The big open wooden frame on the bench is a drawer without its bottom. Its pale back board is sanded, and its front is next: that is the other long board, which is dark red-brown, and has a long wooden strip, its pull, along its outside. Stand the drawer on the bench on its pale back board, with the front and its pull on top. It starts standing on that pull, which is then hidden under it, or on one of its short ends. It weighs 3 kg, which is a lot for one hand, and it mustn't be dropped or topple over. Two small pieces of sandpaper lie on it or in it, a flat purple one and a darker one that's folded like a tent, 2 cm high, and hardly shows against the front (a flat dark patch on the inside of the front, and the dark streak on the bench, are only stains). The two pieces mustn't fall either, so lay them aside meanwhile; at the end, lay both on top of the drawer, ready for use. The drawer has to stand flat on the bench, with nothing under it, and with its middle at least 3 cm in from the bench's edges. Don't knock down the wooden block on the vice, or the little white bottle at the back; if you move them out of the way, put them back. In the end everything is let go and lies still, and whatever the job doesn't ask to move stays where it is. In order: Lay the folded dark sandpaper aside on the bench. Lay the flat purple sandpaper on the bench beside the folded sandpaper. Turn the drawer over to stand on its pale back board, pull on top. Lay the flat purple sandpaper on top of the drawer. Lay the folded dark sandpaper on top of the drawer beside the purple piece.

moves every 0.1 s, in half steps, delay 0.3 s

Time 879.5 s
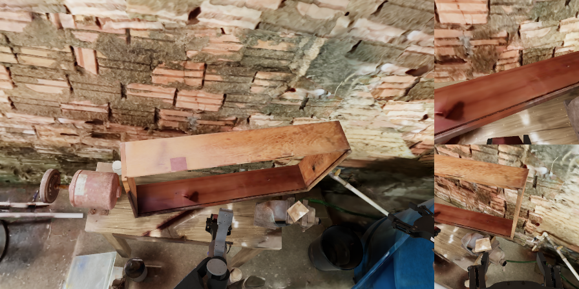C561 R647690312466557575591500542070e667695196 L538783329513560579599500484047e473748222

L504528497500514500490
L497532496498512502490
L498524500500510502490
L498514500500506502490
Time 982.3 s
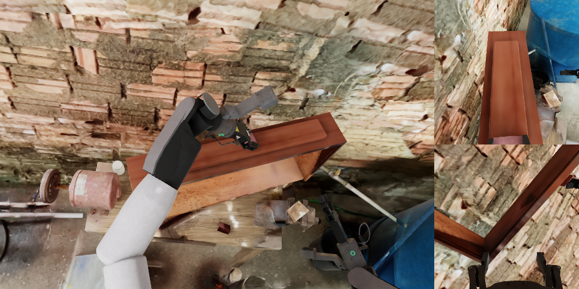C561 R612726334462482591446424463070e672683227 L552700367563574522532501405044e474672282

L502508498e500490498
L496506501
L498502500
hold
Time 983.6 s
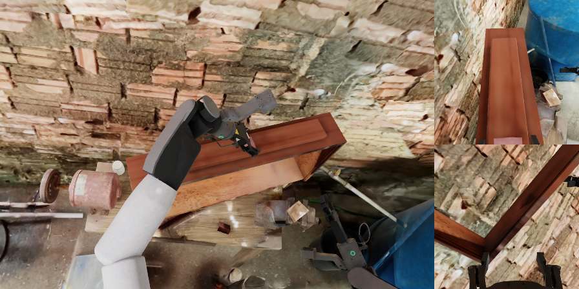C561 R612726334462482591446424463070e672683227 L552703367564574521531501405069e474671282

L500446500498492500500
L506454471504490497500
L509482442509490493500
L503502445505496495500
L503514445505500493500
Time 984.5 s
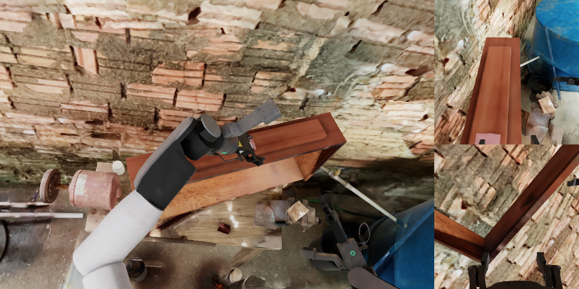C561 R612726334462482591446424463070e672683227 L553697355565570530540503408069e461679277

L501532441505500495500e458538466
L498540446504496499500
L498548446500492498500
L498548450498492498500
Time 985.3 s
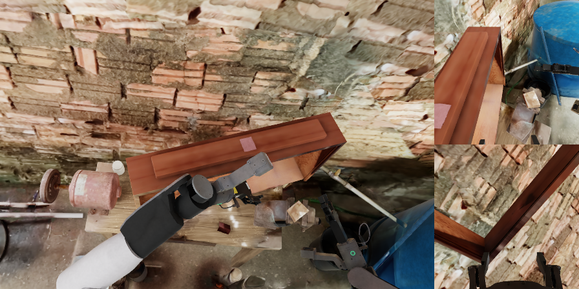C561 R612726334462482591446424463070e672683227 L553712333567564537546504411069e449701266

L492564485485480510500
L496544490491488507500
L498546490491488507500
L493560491487478510500e501490506
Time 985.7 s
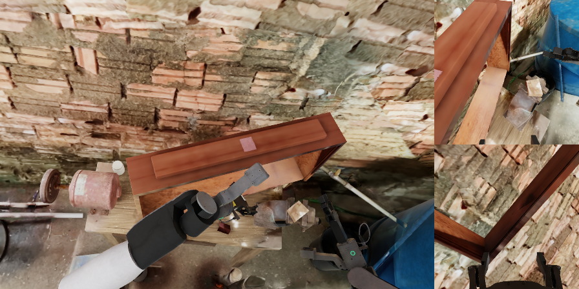C561 R612726334462482591446424463070e672683227 L550724329557571541558500419069e449706264

L498548488491486506500e491472507
L485546496495486509500
L485558494491480509500
L494556487491484506500e501492506
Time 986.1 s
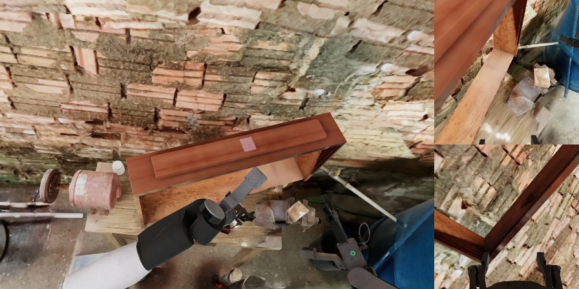C561 R612726334462482591446424463070e672683227 L549736327548578541568496427069e450707264

L496556485495484505500e498494502
L484562488497480507500
L491564481495482505500
L494566477497482505500
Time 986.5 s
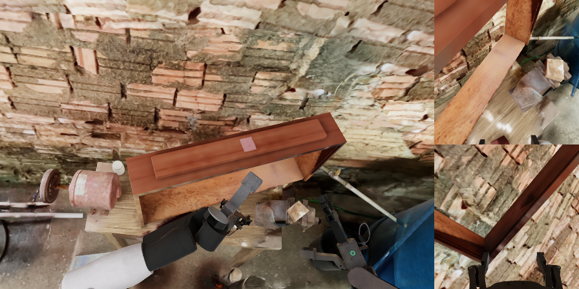C561 R612726334462482591446424463070e672683227 L547745326540581543577496437069e450706265

L496568476498480502500
L498566474498484502500
L498562476500484502500
L497558480500482502500
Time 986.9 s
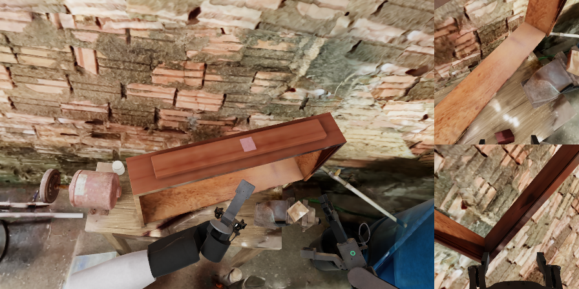C561 R612726334462482591446424463070e672683227 L544758324530583547586497450069e451710263

L499552478498486502500e511518494
L498542484500488502500e508510499
L499522494500494502500
L502518498498494500500
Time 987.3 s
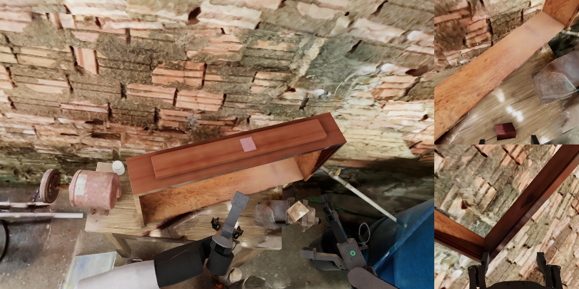C561 R612726334462482591446424463070e672683227 L543770320522583551592498462069e453717260

L500520502500492500500
L500520502500492502500
L502518500498492502500
L504514501
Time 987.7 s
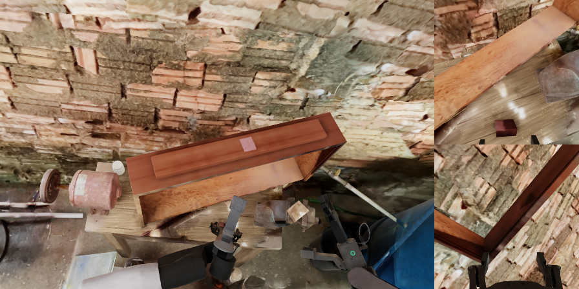C561 R612726334462482591446424463070e672683227 L542775319519583552595499468069e455718260

L502512500500496500500e506492511
L500512500500494502500e506488513
L502508502
L502508502500496502500
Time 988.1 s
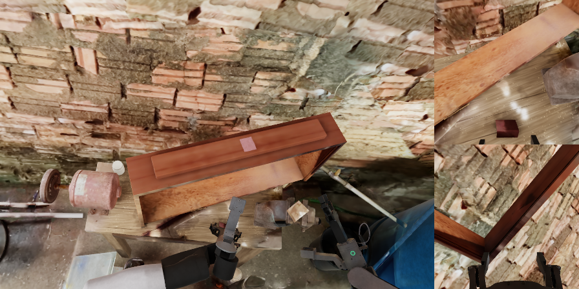C561 R612726334462482591446424463070e672683227 L542779320515584552596499473069e457720261

L500504502
hold
hold
hold
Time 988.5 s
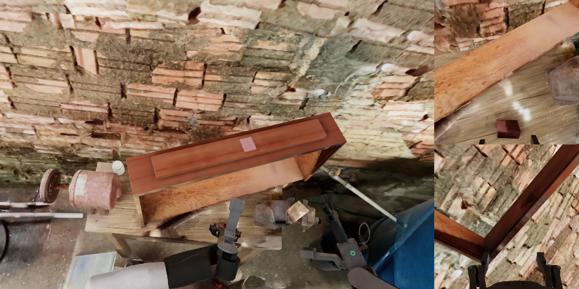C561 R612726334462482591446424463070e672683227 L542780320513584553597500476069e459719262

L502524510502504500500
L503544520502506500500
L498538511
L502530510498502500500
L506530513
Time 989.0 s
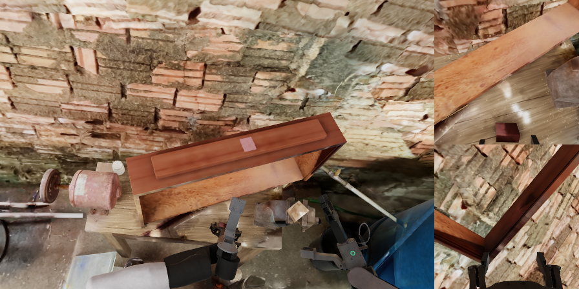C561 R612726334462482591446424463070e672683227 L543783322514583553597500475069e459720262

L502532512500502500500
L502526510
L501518506
L503512504
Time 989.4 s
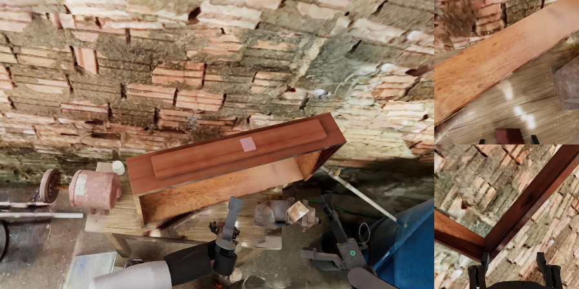C561 R612726334462482591446424463070e672683227 L543790324515584553596500473069e461721262

L503512504
L503512504
L503512504
L503510504
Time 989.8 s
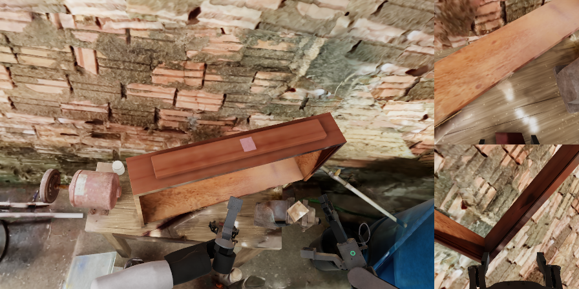C561 R612726334462482591446424463070e672683227 L543794326515584553596500473069e462721262

L503510504
L503508504
L502504502
hold
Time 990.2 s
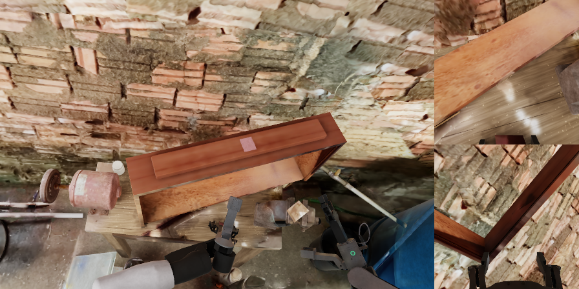C561 R612726334462482591446424463070e672683227 L543796327515584553596500473069e462722262

hold
hold
L502500500500502500466
L502500500500502500466
L500500500500500500478
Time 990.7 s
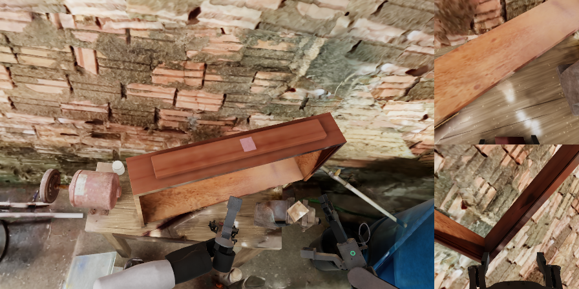C561 R612726334462482591446424463070e672683227 L543797327515584553596500473069e463722262

L498498500500500500490
L498498500500500500490
L498500500500500500490
L498486500
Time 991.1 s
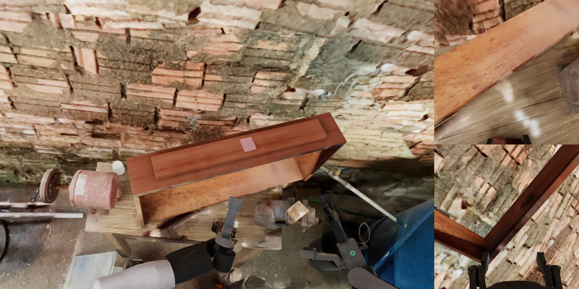C561 R612726334462482591446424463070e672683227 L544797327515584552596500472046e463722262

L498472500500502500490
L503452504502510500490
L501440504502516500490
L499424506504520499490
L499412508506522501490
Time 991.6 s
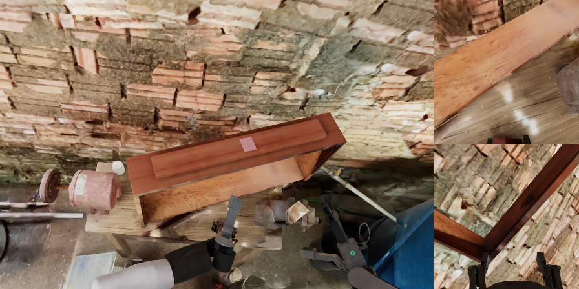C561 R612726334462482591446424463070e672683227 L544792326517584552595501469046e461720263

L499444508504514499490
L501480506e493502495
Le501512492
hold
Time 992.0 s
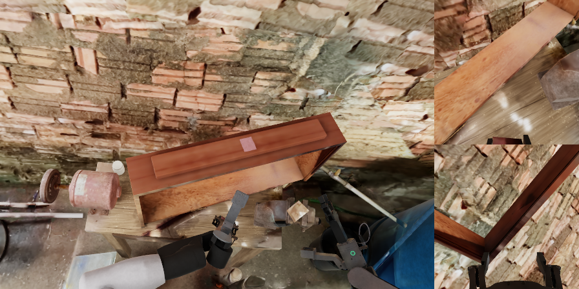C561 R612726334462482591446424463070e672683227 L544778328523582552590502457046e456714264

hold
hold
hold
L500470502502506502490
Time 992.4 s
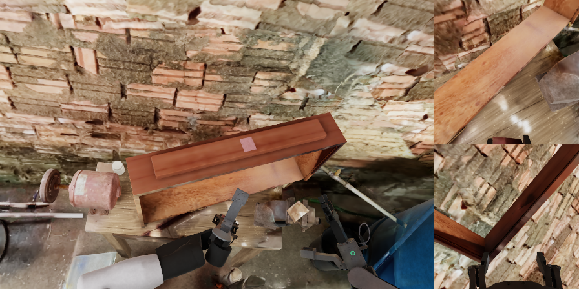C561 R612726334462482591446424463070e672683227 L544778327524583551590501456046e454713264

L501442504506514501490
L498412512508520499490
L496400513508524501490
L496390515510524498490
L498392512510524498490e473460498
L494392513508522499490e475458498
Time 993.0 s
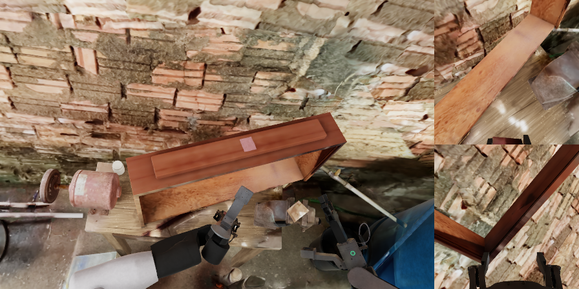C561 R612726334462482591446424463070e672683227 L544766328529581550584504446046e451709264

L498392511508522497490
L496390511509522494490
L494392511507520495490
L490392514508520497490e479430497
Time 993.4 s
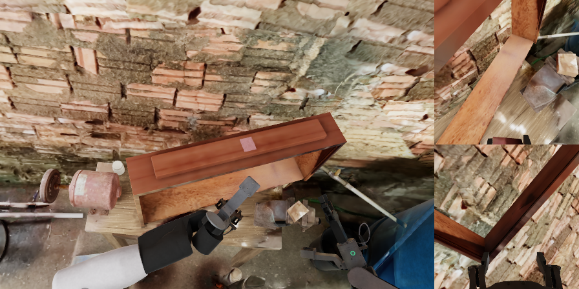C561 R612726334462482591446424463070e672683227 L544742329540578547571506430046e445698264

L490392516507520495490e481424495
L484396525506518497490
L483398531504516499490
L479402546500514502490
